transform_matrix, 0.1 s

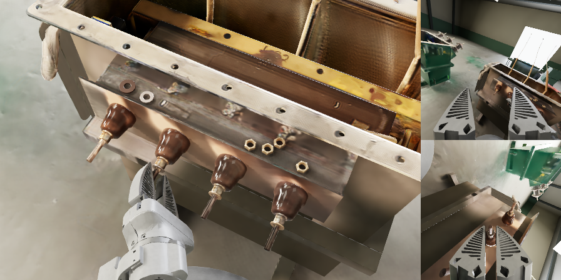R 525 82 763, 84 20 -50, 26 65 71, 28. L 353 263 976, 93 0 -37, 13 -94 32, 119. Camera 246 -39 1433, 47 5 -88, 10 -100 0
right matrix: -0.471 0.261 0.843 0.525 0.729 0.653 0.205 0.082 -0.497 0.711 -0.498 0.763; gripper: 0.028
left matrix: 0.350 0.133 0.927 0.353 0.346 -0.938 0.004 0.263 0.870 0.320 -0.375 0.976; gripper: 0.119

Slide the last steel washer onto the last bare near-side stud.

right matrix: -0.470 0.258 0.844 0.517 0.728 0.654 0.205 0.075 -0.499 0.711 -0.495 0.773
